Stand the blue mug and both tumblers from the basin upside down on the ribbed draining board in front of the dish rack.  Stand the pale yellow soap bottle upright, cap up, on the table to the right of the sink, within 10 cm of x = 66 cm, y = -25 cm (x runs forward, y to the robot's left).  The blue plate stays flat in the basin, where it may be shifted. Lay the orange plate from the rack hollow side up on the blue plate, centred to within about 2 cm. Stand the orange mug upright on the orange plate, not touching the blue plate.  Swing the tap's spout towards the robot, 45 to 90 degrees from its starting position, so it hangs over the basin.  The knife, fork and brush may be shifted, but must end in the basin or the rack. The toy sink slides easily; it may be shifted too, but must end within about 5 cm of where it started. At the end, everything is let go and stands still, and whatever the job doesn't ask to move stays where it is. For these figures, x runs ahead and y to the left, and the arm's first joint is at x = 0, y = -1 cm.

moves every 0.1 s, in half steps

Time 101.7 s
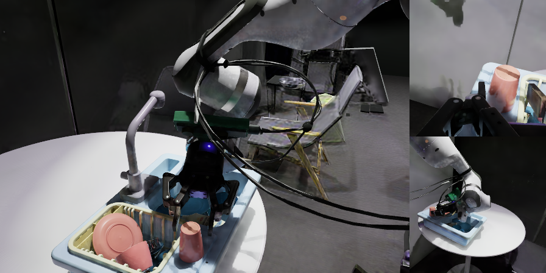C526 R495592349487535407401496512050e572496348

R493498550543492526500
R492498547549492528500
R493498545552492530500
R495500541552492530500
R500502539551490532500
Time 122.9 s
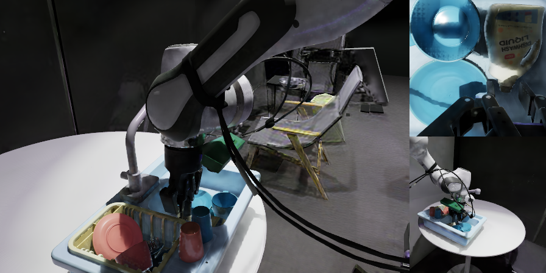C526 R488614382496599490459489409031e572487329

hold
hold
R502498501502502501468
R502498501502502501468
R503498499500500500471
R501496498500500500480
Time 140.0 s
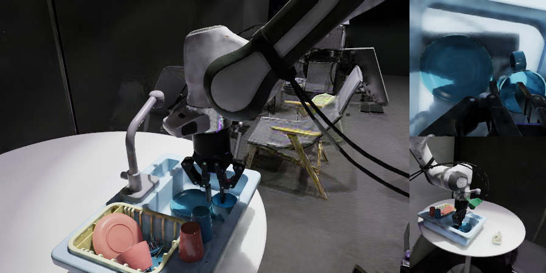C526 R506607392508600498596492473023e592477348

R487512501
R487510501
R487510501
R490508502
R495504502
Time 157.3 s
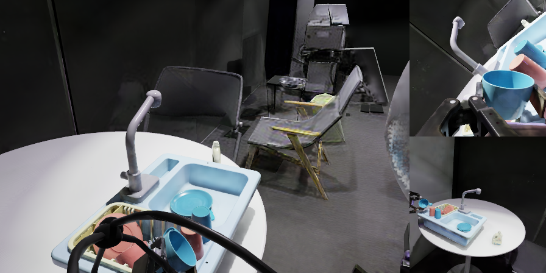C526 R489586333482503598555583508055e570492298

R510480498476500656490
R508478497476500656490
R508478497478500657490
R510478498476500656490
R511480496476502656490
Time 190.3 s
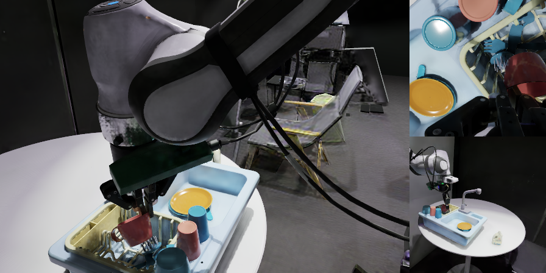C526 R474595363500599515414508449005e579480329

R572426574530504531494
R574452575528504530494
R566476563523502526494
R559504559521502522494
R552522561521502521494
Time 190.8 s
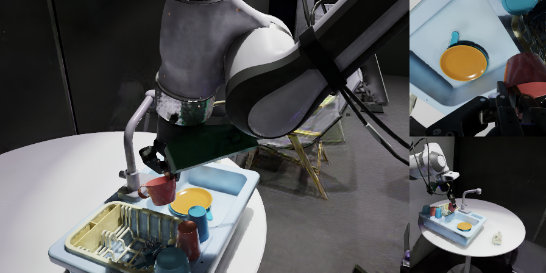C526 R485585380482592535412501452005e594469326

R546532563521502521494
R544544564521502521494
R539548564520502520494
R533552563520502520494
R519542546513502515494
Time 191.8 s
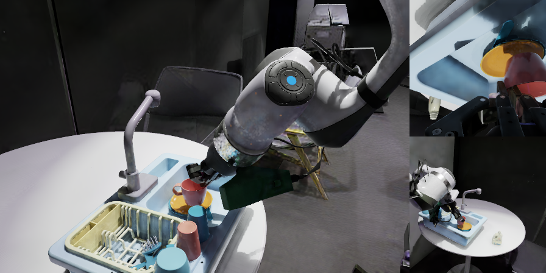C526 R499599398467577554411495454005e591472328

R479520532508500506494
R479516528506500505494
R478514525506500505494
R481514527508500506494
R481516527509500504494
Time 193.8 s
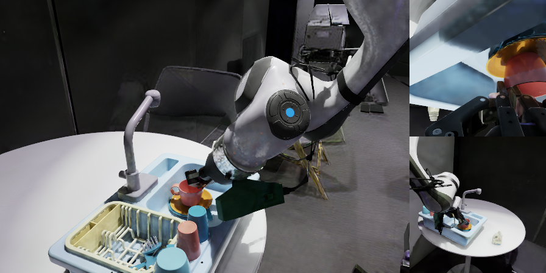C526 R497605404464571560411493455005e583477329

R502496496
R502496496
R502496496
R503496497
R503496497
R504500495497502501494
R506504496497504503494
R507506494495504502516
R508506497497504501516
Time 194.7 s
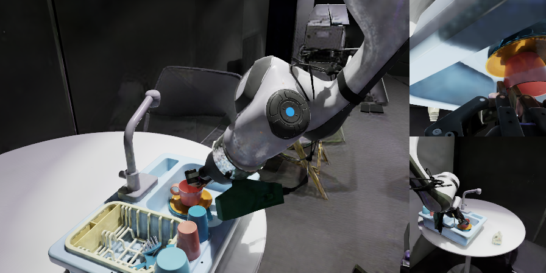C526 R497605404464571560411492455010e583477329

R506504496497502501516
R507504494497502501508
R507504494
R507504494
R504502495
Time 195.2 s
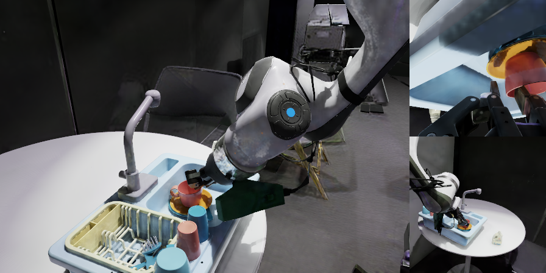C526 R498605404464572560411492456022e584477329

R503502497
hold
hold
hold
R500478500
R500456500
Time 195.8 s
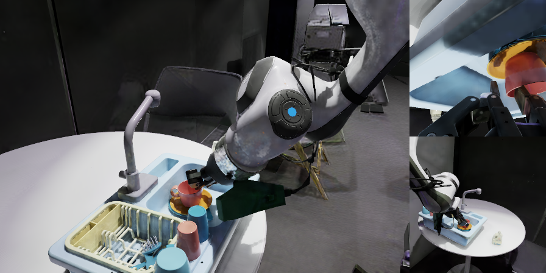C526 R498604403464572559411491456022e585476329

R494444499495504498500
R490440498490506493500
R480426495487508490500
R471414491485510489500
R461390489484510486496
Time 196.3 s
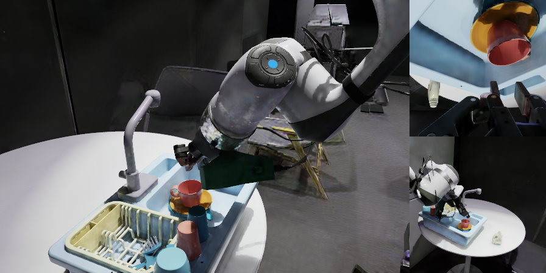C526 R492591403468576556408489463021e591471328

R457374489482512486500
R453364488481512483490
R448360490481512483493
R437364494481514483488
R427370496480514482493
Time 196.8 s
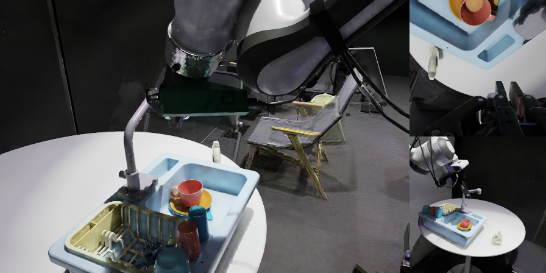C526 R483563401478584550404491474006e598468327

R418406507481512485491
R409440518482510486500
R401474530484508486500
R413502529488506488500
R418530531488506488500
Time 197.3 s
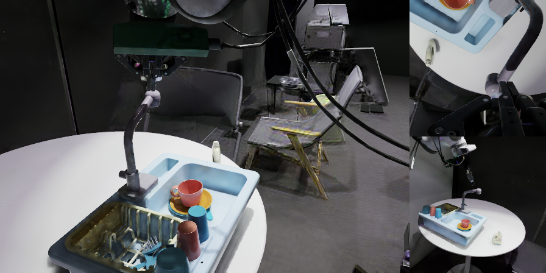C526 R471547405485588545402493482000e590472329

R430546528488506488500
R438550525488504488500
R444548521490502489500
R451542515491502491500
R460534506491500491500
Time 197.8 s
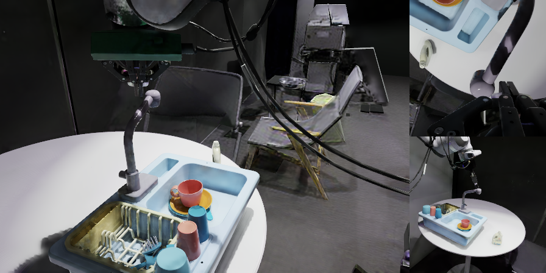C526 R465552411491590543401496487000e580480333

R467532500491500491500
R473532497491500491500
R476534496491500491500
R478538495488500492500
R478540495488500492500
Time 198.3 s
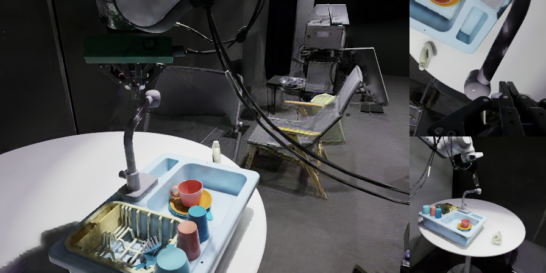C526 R463555413494591541401498490000e576485335

R479536493490500493500
R480530491492498494500
R480526487492498494500
R483522484492496494500
R484522482492496494500
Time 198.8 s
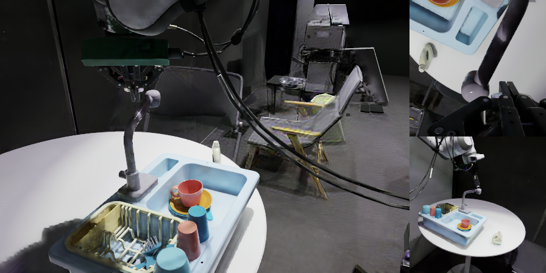C526 R462556414495591540400499491000e574487336

R486522483492496494500
R486518487495496498500
R488512492
R493504497
hold
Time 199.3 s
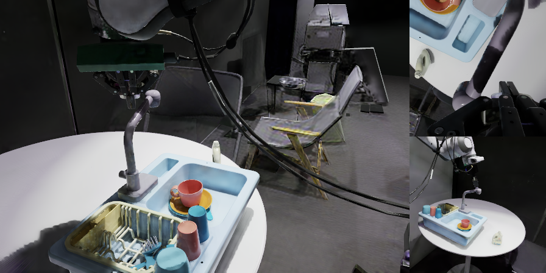C526 R460560412496593537401500489000e572490337

R501494498
R503496499
R503498497
R505500498
R505500498
R505500498
R505500498
R505500498
R505500498
R516500498501504498500
R527498499501508498500
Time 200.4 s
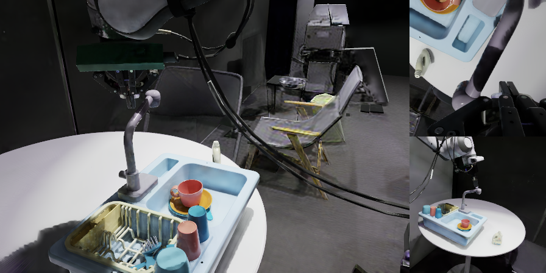C526 R461560412496593537401500489000e572490337

R540496498500514500500
R550496496500518500500
R559494487500522500500
R565494481502524501500
R569496474502526501500
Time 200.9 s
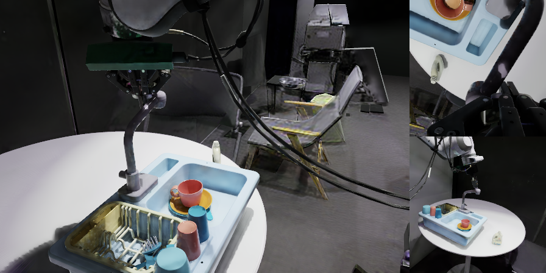C526 R468560411500593536400501499000e575485335

R571496468502526501500
R569496463504526500500
R567496458504526500500
R563496454504526500500
R557494451504526500500
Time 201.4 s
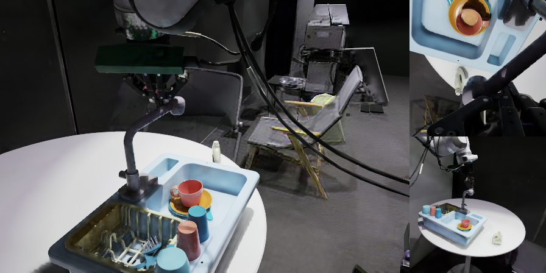C526 R478560404506593535401501514000e582478330

R547494453504524500500
R541494457504522500500
R531494466506518501500
R525494474506516501500
R517486486506512501500
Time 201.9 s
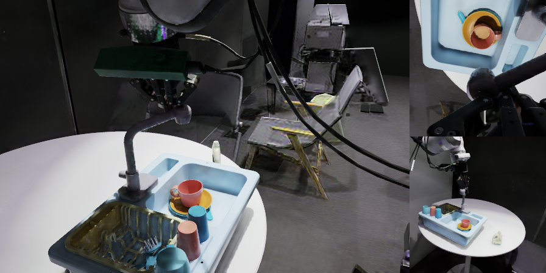C526 R484560396509594534403501524000e586474327

R511478494506508501500
R509456509506506501500
R508438517506504501500
R518412514506504501540
R526390510507502499540
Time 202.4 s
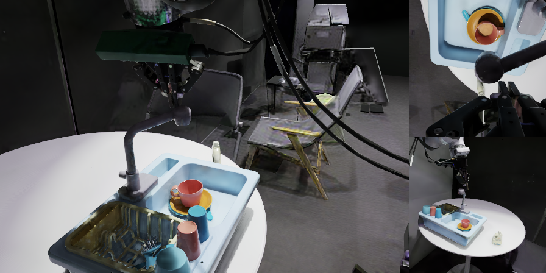C526 R486552396510594534404500527007e590472326

R553382489505500498540
R574382472505498498540
R560414474504498500540
R541450481504498500540
R522482495505498498540
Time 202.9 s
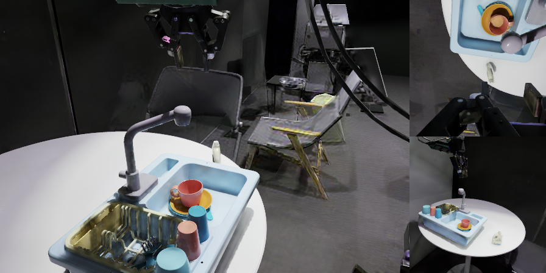C526 R495535392510594534404500528043e600466324

R509500504505498498540
R503504508506498496532
R499502508505498498524
R495498506504498500516
R494496504504500502508
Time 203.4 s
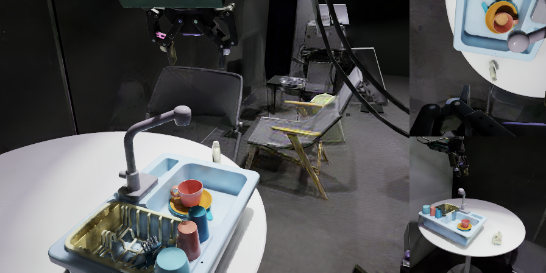C526 R497535392511593535404501527083e601466324

R494498504
R493498501
R495498502
R495498502
R495498502
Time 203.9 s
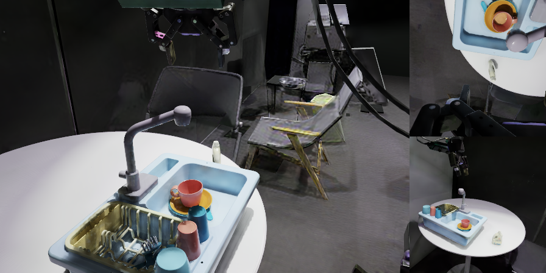C526 R497535392511593536404501527083e601466324

R497500503
hold
hold
hold
hold
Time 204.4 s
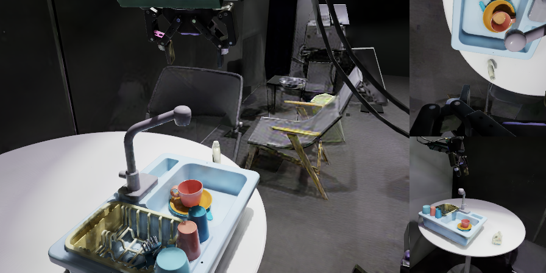C526 R496535392510593536404500527083e601466324

hold
hold
hold
hold
hold
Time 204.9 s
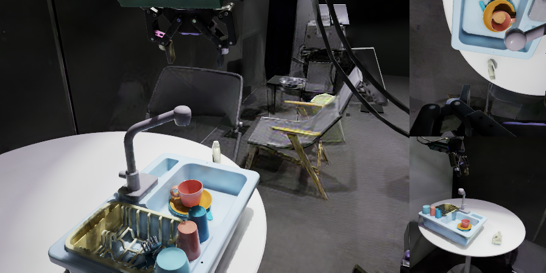C526 R496535392510593536404500528083e601466324

hold
hold
hold
hold
hold
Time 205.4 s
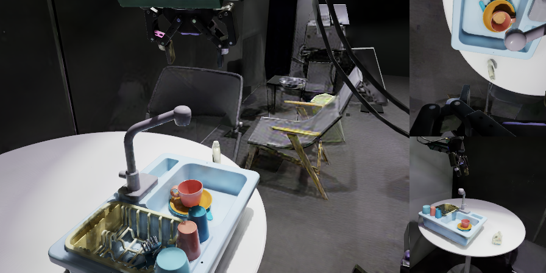C526 R496535392510593536404500528083e601466324

done
